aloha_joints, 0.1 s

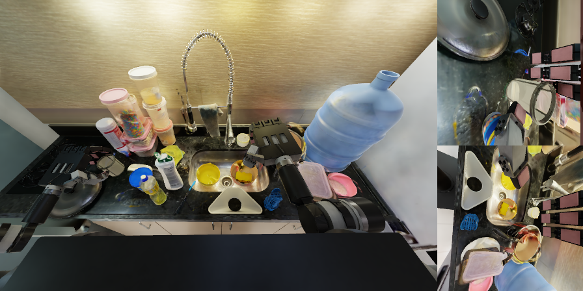R joints 112 -110 -113 -127 -27 64 -6, 468 -147 277, 50 72 -48, 74 -64 -20, 79, tips -28 90 163, -6 173 197, -11 196 172, -9 215 142. L joints 107 46 74 114 11 -4 120, 484 536 152, 53 -81 -25, -79 -58 22, 56, tips -28 -97 157, -3 -175 182, -33 -172 141, -32 -190 113. Torso joints 12. Base. Camera 110 2 724, 67 -1 -75, -1 -100 0
[1.863, 0.806, 1.285, 1.986, 0.200, -0.070, 2.094, 0.46, -0.028, -0.097, 0.157, -0.003, -0.175, 0.182, -0.033, -0.172, 0.141, -0.032, -0.190, 0.113, 1.950, -1.914, -1.977, -2.213, -0.474, 1.109, -0.110, 0.68, -0.028, 0.090, 0.163, -0.006, 0.173, 0.197, -0.011, 0.196, 0.172, -0.009, 0.215, 0.142, 0.012, 0.000, 0.000, 0.000]

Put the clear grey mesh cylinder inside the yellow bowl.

[1.875, 0.806, 1.266, 2.096, 0.170, -0.105, 2.089, 0.45, -0.028, -0.097, 0.157, -0.003, -0.175, 0.183, -0.033, -0.173, 0.141, -0.032, -0.191, 0.113, 1.950, -1.914, -1.977, -2.213, -0.474, 1.109, -0.110, 0.67, -0.028, 0.090, 0.163, -0.005, 0.174, 0.197, -0.011, 0.196, 0.171, -0.009, 0.215, 0.142, 0.012, 0.000, 0.000, 0.001]
